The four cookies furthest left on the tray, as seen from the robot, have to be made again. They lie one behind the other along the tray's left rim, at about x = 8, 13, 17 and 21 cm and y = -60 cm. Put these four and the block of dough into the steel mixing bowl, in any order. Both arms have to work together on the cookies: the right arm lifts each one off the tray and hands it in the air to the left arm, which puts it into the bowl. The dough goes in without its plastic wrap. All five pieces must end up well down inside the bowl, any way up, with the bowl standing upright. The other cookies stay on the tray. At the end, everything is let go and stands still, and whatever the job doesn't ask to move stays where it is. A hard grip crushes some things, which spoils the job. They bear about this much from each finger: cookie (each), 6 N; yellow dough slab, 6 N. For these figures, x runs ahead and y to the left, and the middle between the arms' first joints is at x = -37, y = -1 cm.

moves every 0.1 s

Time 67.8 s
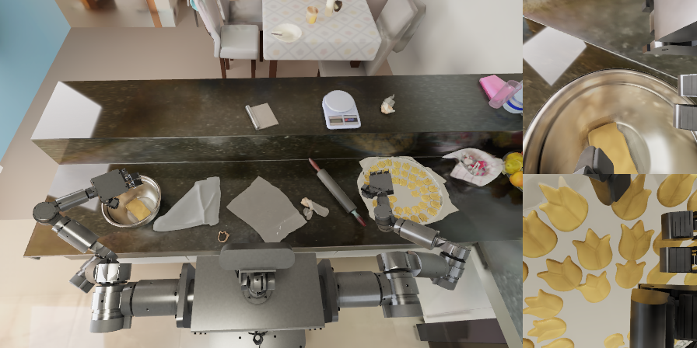C561 R649809402524597499441514421041e667737303 L358769380465593511545506589074e360763305

R500503500
hold
hold
hold
R498502500501499499500
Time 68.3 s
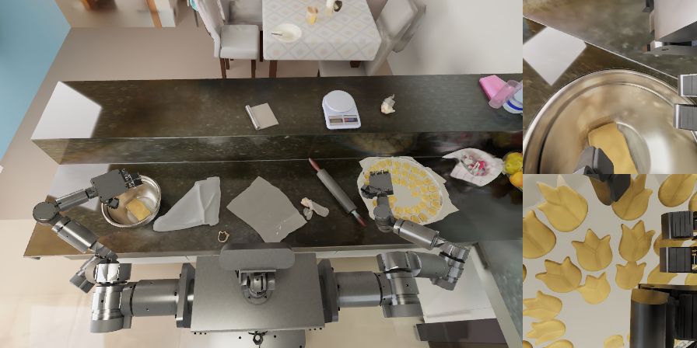C561 R649810402525597500441514420041e667738303 L358769380465593511545506589074e360763305

R497505499501498499500
R499506499
R500505500
R500505500
R500505500
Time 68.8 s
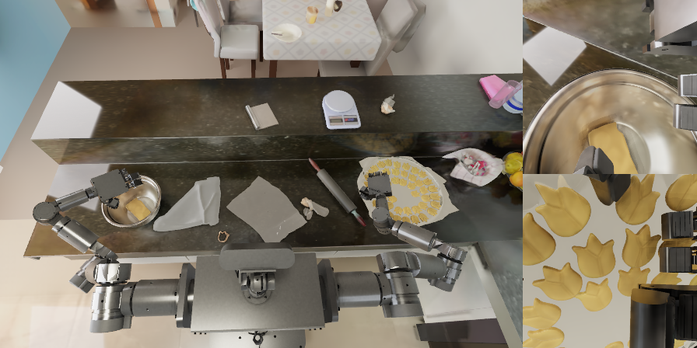C561 R648812402525597501442515420041e666740302 L358769380465593511545506589074e360763305

R499504499
R499504499
R500502500
R499505496
hold
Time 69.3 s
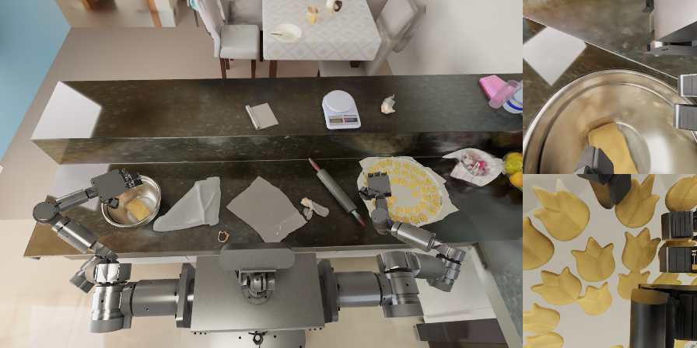C561 R648813402524597501442516420038e666741302 L358769380465593511545506589074e360763305

hold
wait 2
R502501499500499500495
R504503499500499500495
R503502499
R501507495
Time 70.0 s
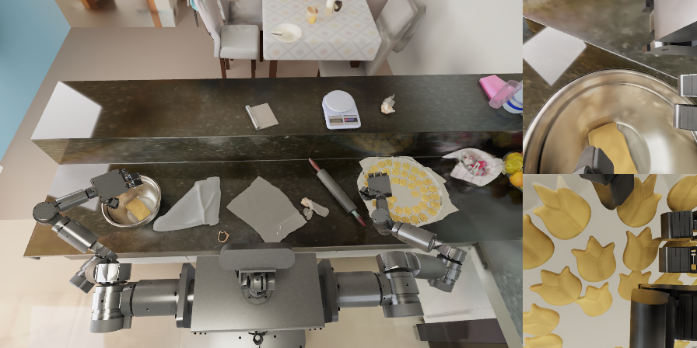C561 R648813402523597502443515419035e666741301 L358769380465593511545506589074e360763305

hold
hold
hold
R501501499500500499491
R501502499500500499491
hold
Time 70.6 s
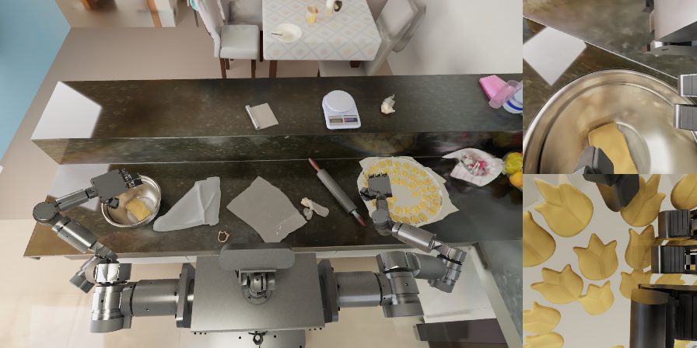C561 R649814402524597502443516419026e666741301 L358769380465593511545506589074e360763305

hold
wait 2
R500500500501500499500
R501500500502500499500
R500500499504500498500
R500499499506500497500
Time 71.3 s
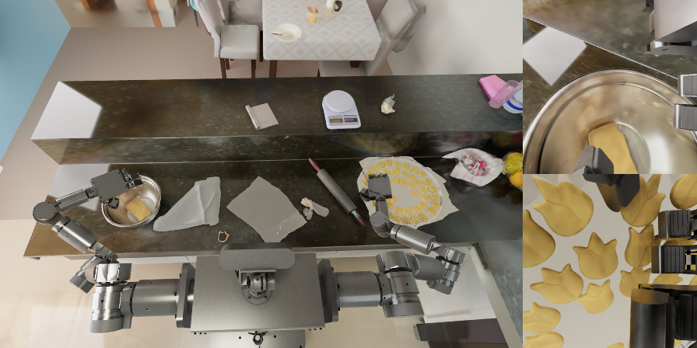C561 R649814401526596506443521420026e665743300 L358769380465593511545506589074e360763305

R500500499504500498500
hold
hold
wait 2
R499499499502500498500
R499498499504500495500
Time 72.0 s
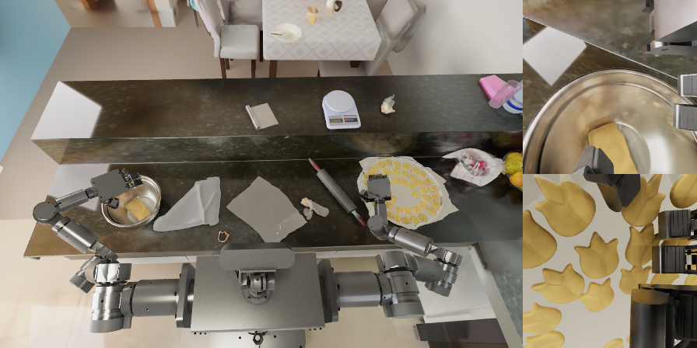C561 R649813401530595510444526421025e664746299 L358769380465593511545506589074e360763305

R499498499505500494500
R499498500506501494500
R499499500503501497500
hold
hold
